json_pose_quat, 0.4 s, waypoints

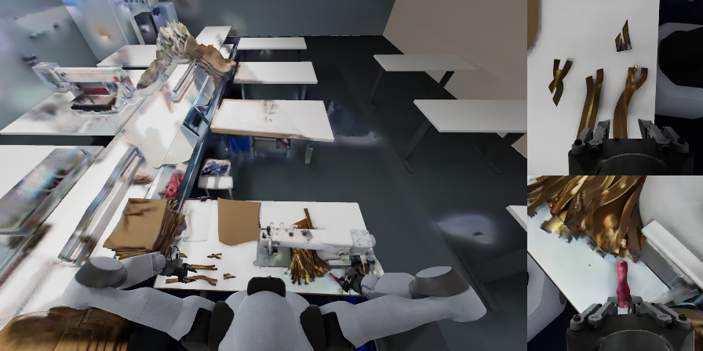R 244 -395 32, 30 18 -94, 73 -67 10, 17. L 239 407 54, 4 -39 -92, -99 -13 1, 42. Camera -42 -5 1266, 65 3 -76, 3 -100 -2
{"right": {"position": [0.244, -0.395, 0.032], "rotation": [0.022, -0.896, -0.406, -0.178], "gripper": 0.017}, "left": {"position": [0.239, 0.407, 0.054], "rotation": [0.138, 0.737, -0.645, 0.149], "gripper": 0.042}}

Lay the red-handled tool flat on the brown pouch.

{"right": {"position": [0.245, -0.343, 0.067], "rotation": [0.010, -0.882, -0.459, -0.109], "gripper": 0.000}, "left": {"position": [0.251, 0.297, 0.069], "rotation": [0.196, 0.696, -0.666, 0.186]}}
